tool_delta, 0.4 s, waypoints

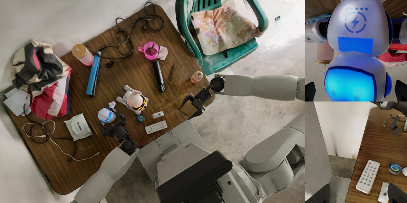R 158 1115 36, -69 31 -65, -69 0 73, 64. L -235 1162 16, -63 38 68, -71 7 -70, 90. Camera 1314, 0 100 8, 100 0 0

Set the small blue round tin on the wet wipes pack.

R500500500500500500501 L502500434500501500501
